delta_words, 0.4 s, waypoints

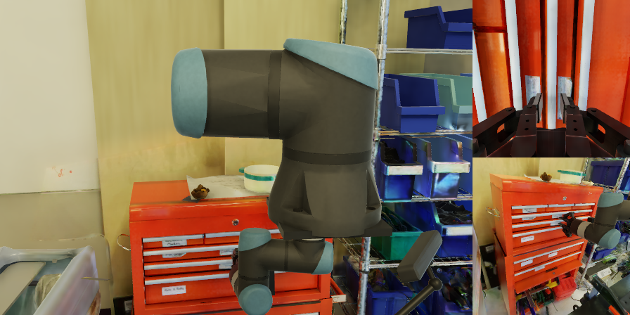R -2 597 1203, -17 15 97, 2 99 -15, 24. Camera 731, 0 23 97, 100 0 0

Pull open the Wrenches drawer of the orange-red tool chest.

R left 1 down 1 away 9 tipaway 0 open 1
